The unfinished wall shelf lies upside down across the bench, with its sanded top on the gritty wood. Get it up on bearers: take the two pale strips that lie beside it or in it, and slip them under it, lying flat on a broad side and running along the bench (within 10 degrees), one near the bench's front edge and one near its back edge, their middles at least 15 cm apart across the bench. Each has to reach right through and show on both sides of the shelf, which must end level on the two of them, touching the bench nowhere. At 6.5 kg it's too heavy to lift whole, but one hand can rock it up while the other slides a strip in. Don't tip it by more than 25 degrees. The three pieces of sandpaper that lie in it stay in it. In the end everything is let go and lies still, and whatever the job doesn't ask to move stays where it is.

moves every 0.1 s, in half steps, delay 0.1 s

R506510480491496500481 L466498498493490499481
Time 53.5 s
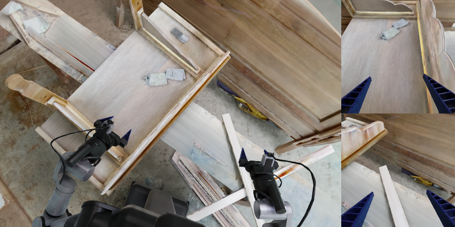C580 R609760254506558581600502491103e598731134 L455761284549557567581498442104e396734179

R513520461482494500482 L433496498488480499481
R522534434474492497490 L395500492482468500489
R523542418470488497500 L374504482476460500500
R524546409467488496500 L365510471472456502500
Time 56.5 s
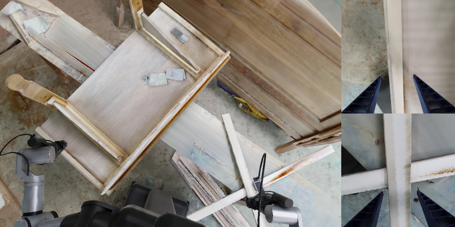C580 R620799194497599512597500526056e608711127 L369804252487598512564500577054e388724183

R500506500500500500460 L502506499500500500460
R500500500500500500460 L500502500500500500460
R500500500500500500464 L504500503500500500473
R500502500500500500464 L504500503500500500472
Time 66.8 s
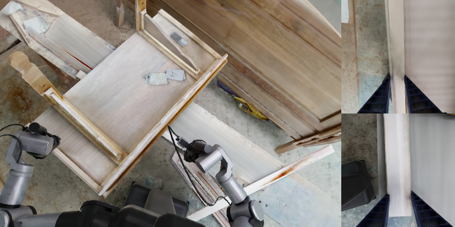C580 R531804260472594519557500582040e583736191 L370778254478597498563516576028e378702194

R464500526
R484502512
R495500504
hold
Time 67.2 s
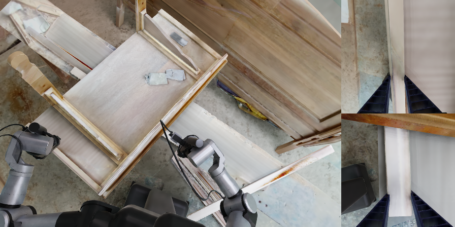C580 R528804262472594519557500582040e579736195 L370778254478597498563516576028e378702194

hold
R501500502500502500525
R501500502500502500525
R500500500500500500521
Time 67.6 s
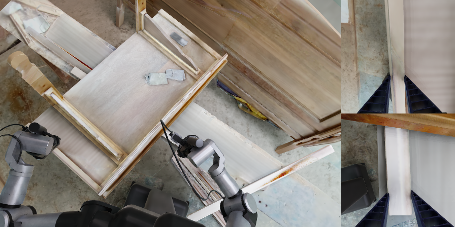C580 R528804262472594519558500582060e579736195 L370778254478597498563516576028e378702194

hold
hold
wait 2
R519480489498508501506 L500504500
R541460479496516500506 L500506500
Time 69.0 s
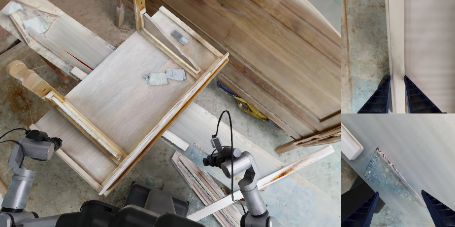C580 R573795242485598514598513516085e600730175 L369790253481598506564508576028e379706189

R620496446485558501500 L504548489507498492490
R622496445483558501500 L503552488507498492490
R619494444483558501500 L506550488506498490490
R619494444483560501500e533456467 L506548488506498490490
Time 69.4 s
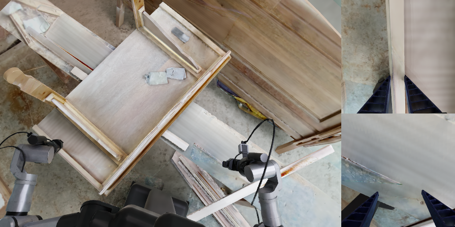C580 R600793230489599508594513468085e608723165 L368799253486598513565500576028e381711185

R612492443483560501500e532452474 L506544490505498491490
R612492443481560502500 L509542491506498493490
R604494444482560504500 L509540491506498493490
R601492446482562504500 L509538491506500493490
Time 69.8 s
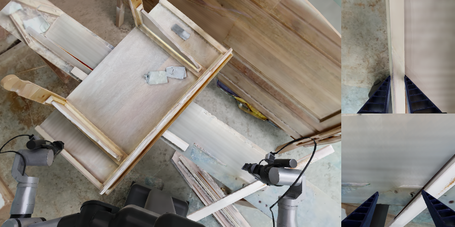C580 R622792219489599500571508430085e612716164 L368805253489598518564494576028e383714182

R588496452480558505500 L509532491503500492490
R578500454480556505500e508470532 L509528491501498493490
R553512466486540504500e505478529 L509524491
R537522476489526501500 L509522491
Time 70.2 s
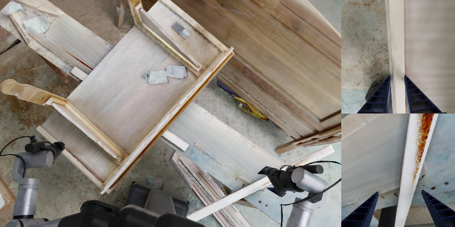C580 R635792212485599494546501411085e613713167 L368807253491598519564491576028e384715182

R511516490495512503500 L509516491
R503506496 L511514490
L511514490
L509514491
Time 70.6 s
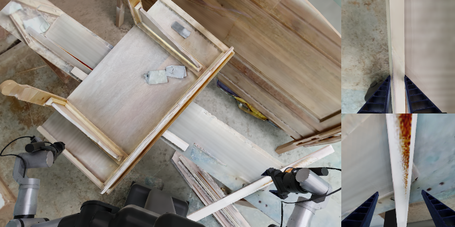C580 R637794210483598492541500409085e612712170 L368808253491598519564491576028e384716182

L509514491
L511512490
L511512490
L509512491
R504514500500500500491 L509512491
R509528500500500500491 L511512490
R507538497499500498495 L511512490
R505540497 L509512491
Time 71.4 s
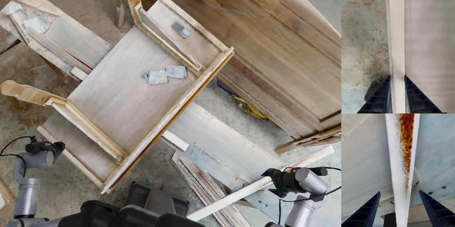C580 R638799211484598493541500409077e611713172 L368808253491598519564491576028e384716182

R503534496500500500477 L509512491
R502526499500502500477 L511512490
R504514498497502499460 L511512490
R501504497498500501460 L509512491
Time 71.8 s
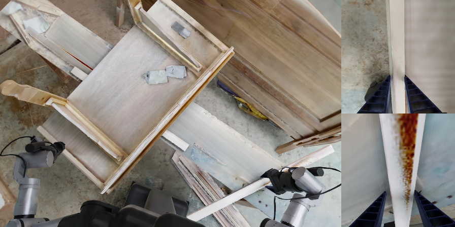C580 R638805210484598493541500409043e610715175 L368808253491598519564491576028e384716182

R502498499500500500460 L509512491
R499500498500500500467 L511512490
R499500498500500500467 L511512490
R501498497500500500467 L509512491
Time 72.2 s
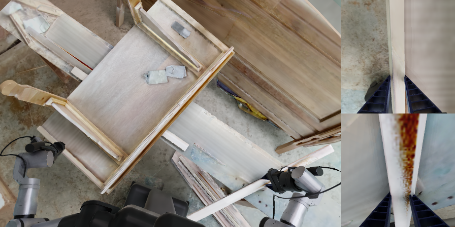C580 R638805211484598493541500409034e610715175 L368808253491598519564491576028e384716182

L509512491
L511512490
R500478504500506500490 L511512490
R499456507500512500490 L509512491
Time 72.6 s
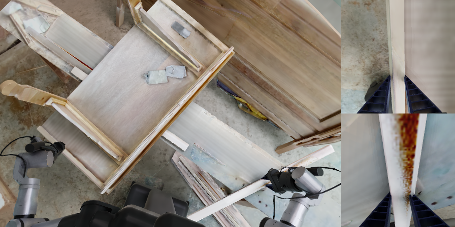C580 R638803210483598493539500408034e610715175 L368808253491598519564491576028e384716182

R500458520500526500490 L509512491
R496472529500538500490 L511512490
R489484538501542502490 L511512490
R486492540501542502490 L509512491
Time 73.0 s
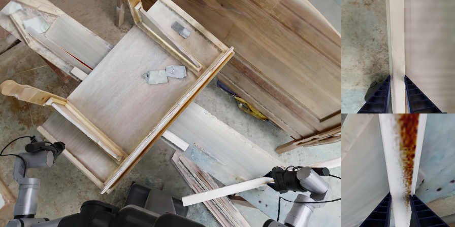C580 R638796215482598497515499401034e611713174 L368808253491598519564491576028e384716182

R481498544501544502490 L509512491
R480498547503544501490 L511512490
R476498547503542501490 L511512490
R474500543502542499490 L509512491
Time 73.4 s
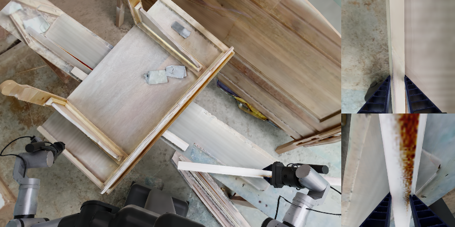C580 R633796225481598504477499403034e611714173 L368808253491598519564491576028e384716182

R470500545502542499490e502506481 L509512491
R471502542502542499490e501506484 L511512490
R476506533499538498490 L511512490
R476510529499534498490 L509512491
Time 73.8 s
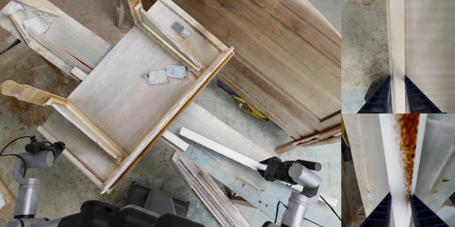C580 R628796233484598509450500413034e610716171 L368808253491598519564491576028e384716182

R481518525499528498490 L509512491
R484526518499522498490 L511512490
R489534510500514500490 L511512490
R494536505500506500490 L509512491
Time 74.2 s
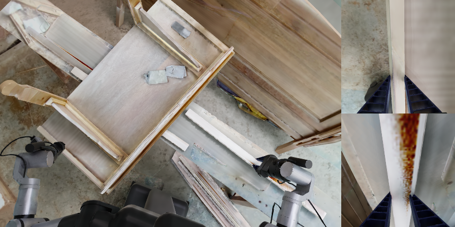C580 R625801237486598511436500423034e609719170 L368808253491598519564491576028e384716182

R500524500500504500529 L509512491
R500508500500502500529 L511512490
R501500502500500500525 L511512490
R500502500500500500506 L509512491
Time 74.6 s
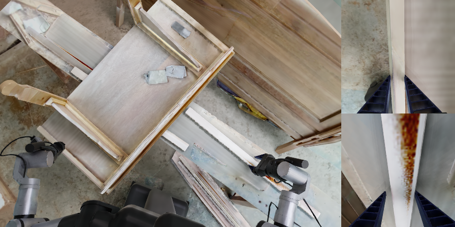C580 R625804237486598511435499424061e608721171 L368808253491598519564491576028e384716182

L509512491
L511512490
L511512490
R509476491498500496508 L509512491
R518452483497500495508 L509512491
R552452456490498489509 L511512490
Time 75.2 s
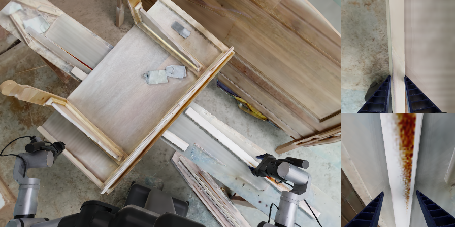C580 R626799235488599510435500424069e610719169 L368808253491598519564491576028e384716182

R576466431486498484505 L511512490
R591482417482500480505 L511512490
R593494416481500478500 L509512491
R593500416479500479500 L509512491
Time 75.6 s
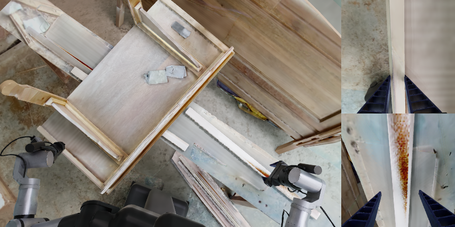C580 R643795220501600499436500423075e613713165 L368808253491598519564491576028e384716182

R596498417481500478500 L511512490
R596494422481500478500 L511512490
R598492421481502478500 L511512490
R591494426484502481500 L509512491
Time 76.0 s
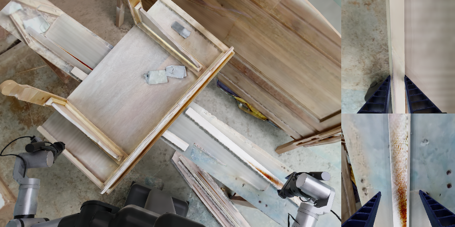C580 R663794204517597485436499423075e614710164 L368808253491598519564491576028e384716182

R587494430487502482500 L509512491
R560510449492502488500 L511512490
R536522470495502494500 L511512490
R512518488 L511512490
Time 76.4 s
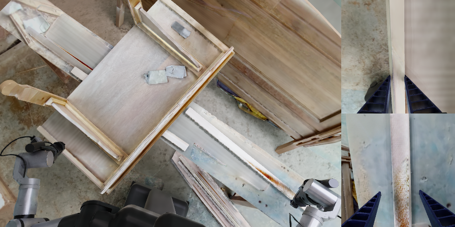C580 R676796193525594478436500423075e615709165 L368808253491598519564491576028e384716182

R503504496 L509512491
L509512491
L511512490
L511512490
L511512490
L509512491
L509512491
L511512490
R514514491495500494500 L511512490
R525530482490500487500 L511512490
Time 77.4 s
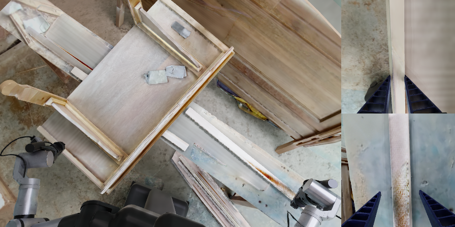C580 R678797192528593477435500424075e614710168 L368808253491598519564491576028e384716182

R515540484491500491477 L509512491
R506540490496500495477 L509512491
R503522496499500498460 L511512490
R499508498500500500460 L511512490
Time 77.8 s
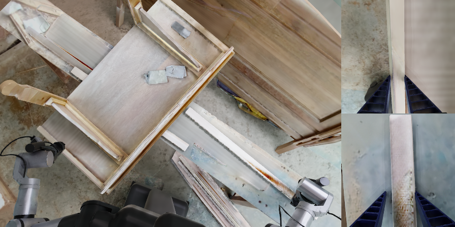C580 R680804190532591473436500424042e612713171 L368808253491598519564491576028e384716182

R502500499500500500460 L511512490
R499500498500500500465 L509512491
R499500498500500500465 L509512491
R499500498498500501465e499500507 L511512490
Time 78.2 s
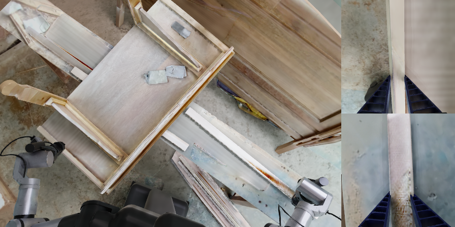C580 R680804190532591473436501423036e612714171 L368808253491598519564491576028e384716182

R485500509501500502490 L511512490
R469502523504500503490 L511512490
R449500542504498505490 L511512490
R432500557507498506490 L509512491
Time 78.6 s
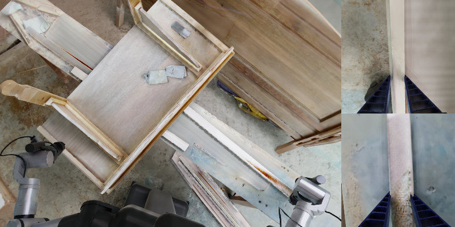C580 R675804194531592474435501424036e612714169 L368808253491598519564491576028e384716182

R417500577511496508490 L509512491
R410500587511494510490 L511512490
R407500599511494510490 L511512490
R408500601511494510490 L511512490
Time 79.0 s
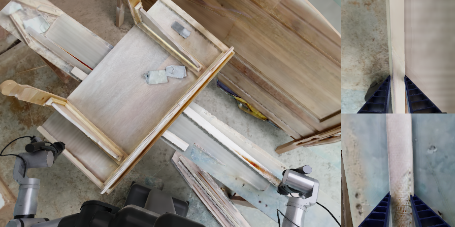C580 R657804211525595482436502423036e611716169 L368808253491598519564491576028e384716182

R412498604513492509490 L511512490
R413498601511492508490 L511512490
R413498601511494508490 L509512491
R411498602511494510490 L509512491
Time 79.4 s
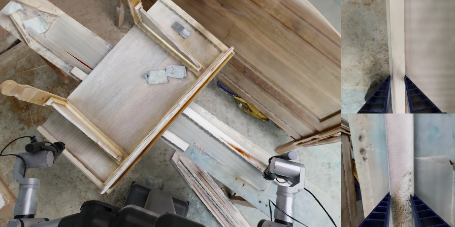C580 R639804232520598491439505421036e607719177 L368808253491598519564491576028e384716182

R411498597511494510490 L511512490
R407498594511494508490e461520554 L511512490
R405498589511496508490e459520550 L511512490
R398498588512498512490 L511512490
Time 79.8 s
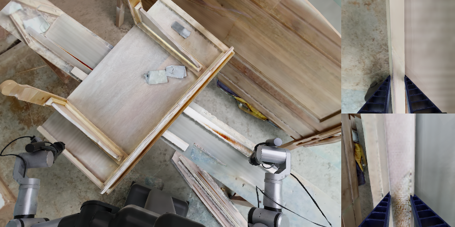C580 R617804253512599500442507419036e599722188 L368808253491598519564491576028e384716182

R399498581511498510490 L511512490
R394498581511498508490 L511512490
R394498579511498508490 L511512490
R392496580511498510490 L511512490
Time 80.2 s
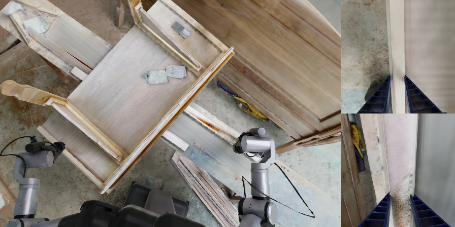C580 R595804269505600508442510419036e590724198 L368808253491598519564491576028e384716182

R394498576511498510490 L511512490
R393498577511498510490 L511512490
R394498576511498508490 L511512490
R394498576511498508490 L511512490
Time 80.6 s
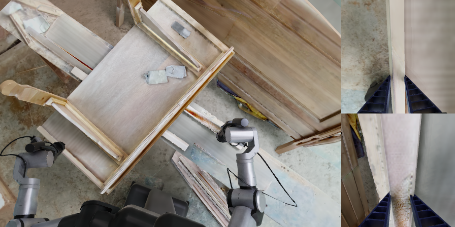C580 R573804285498599516442512419036e578723207 L368808253491598519564491576028e384716182

R411498564508498507490 L511512490
R425498553508498507490 L511512490
R451500536506500504490 L511512490
R464500526504500503490 L511512490
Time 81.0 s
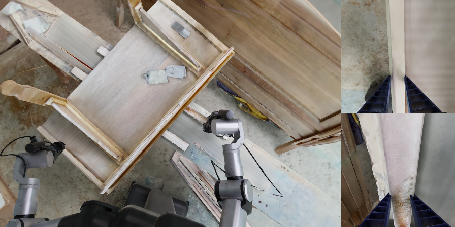C580 R560803294494598521443514419036e569720214 L368808253491598519564491576028e384716182

R484498514 L511512490
R494498505 L511512490
L511512490
L511512490
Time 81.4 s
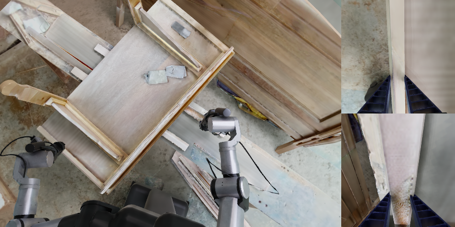C580 R558803296494598521443514419036e566718216 L368808253491598519564491576028e384716182

L511514490
L511512490
L511512490
L511512490
R498500501500500500529 L511512490
R498500501500500500529 L511514490
R498498501500500500525 L511514490
R500500500500500500506 L511512490
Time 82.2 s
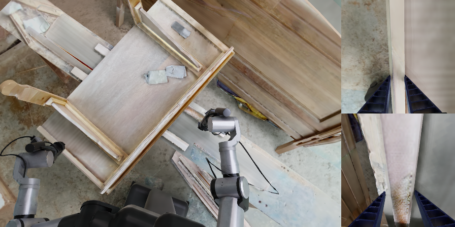C580 R558803296494598521443514419063e566718216 L368808254491598519564491576028e384716182

L511512490
L511512490
L511512490
R501464493500500500517 L511510490
R503428488500500500517 L511506490
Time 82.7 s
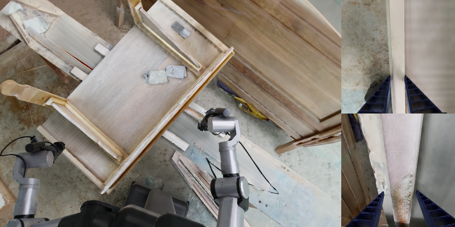C580 R558801295493598521442513420070e569719214 L368808254491598519564491576028e384716182

R512400465502498499509 L508498489496500500490
R514390440 L508492489494500501490
R519406427 L510486489492500502490
R517422423 L510484489492498502490
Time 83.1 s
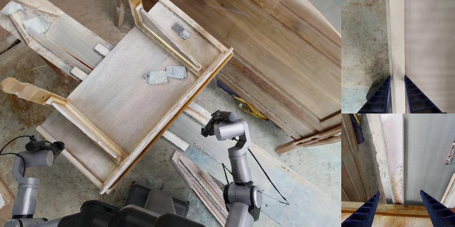C580 R561780285493598521442513420079e581722206 L368804253489598517564494576028e383714182

R515452438 L510486489492498502490
R509470458 L510490489492500502490
R503488479e531484485 L510496489493500499490
R504496494e528478493 L510498489495500498490
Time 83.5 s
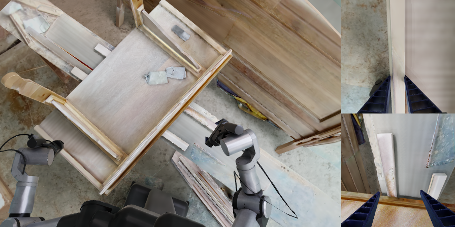C580 R563773275493597521442513419079e589723200 L368800253486598514564499577028e382712184

R504500500 L510502489495500498534
L510506489496500497534
L507508488496500497529
L507510486496498497509
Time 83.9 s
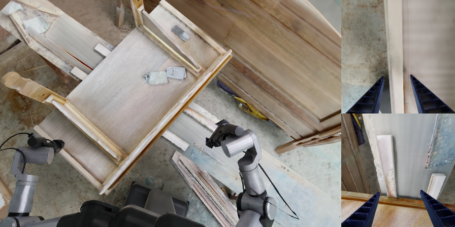C580 R563773275493598521443513419079e592721199 L368799254486598514565499576060e381711184

L506510484
L506510484
L505508487
L502480490497500499519
